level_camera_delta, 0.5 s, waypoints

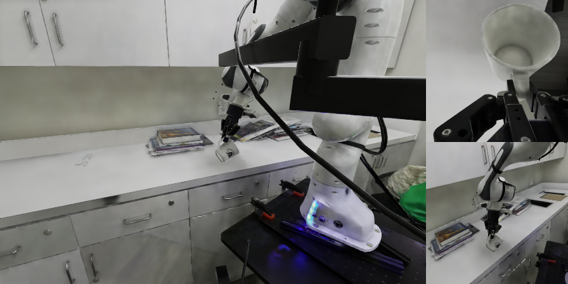R 55 314 897, -35 92 -18, 45 -1 -89, 18. Camera 466, 0 34 94, 100 0 0

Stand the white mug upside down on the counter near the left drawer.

R381529469481492536482
